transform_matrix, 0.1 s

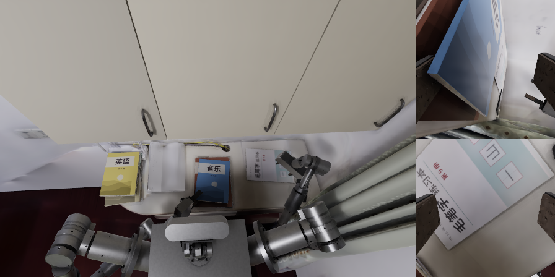R 369 -461 156, 29 -4 -96, -68 -71 -18, 78. L 258 9 73, 69 -65 -31, 23 -21 95, 73. Camera -97 -20 1296, 51 -3 -86, -5 -100 1
right matrix: 0.669 -0.683 0.293 0.369 -0.706 -0.707 -0.035 -0.461 0.231 -0.183 -0.955 0.156; gripper: 0.078
left matrix: 0.688 0.231 0.688 0.258 0.725 -0.214 -0.654 0.009 -0.004 0.949 -0.315 0.073; gripper: 0.073

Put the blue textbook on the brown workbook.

right matrix: 0.669 -0.683 0.294 0.370 -0.706 -0.707 -0.037 -0.463 0.233 -0.183 -0.955 0.158; gripper: 0.077
left matrix: 0.690 0.286 0.665 0.261 0.724 -0.281 -0.630 0.007 0.007 0.916 -0.401 0.069; gripper: 0.078
